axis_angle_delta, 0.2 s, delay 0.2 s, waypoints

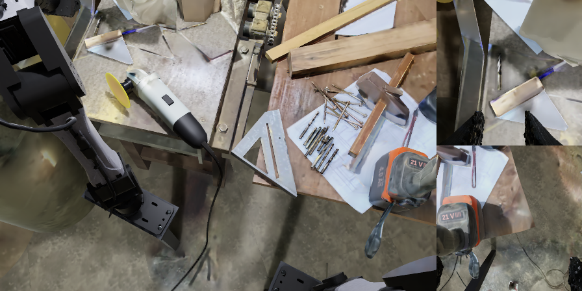R 273 -394 302, 44 2 -90, -1 -100 -2, 94. L 321 558 156, 57 15 -81, 30 -95 4, 33. Camera -70 -31 801, 33 17 -93, 46 -89 0

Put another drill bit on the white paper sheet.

right position: 0.0 0.0 0.0
left position: 2.2 2.3 -6.0; rotation: -0.42 0.90 0.08 9.0; gripper: 3.2
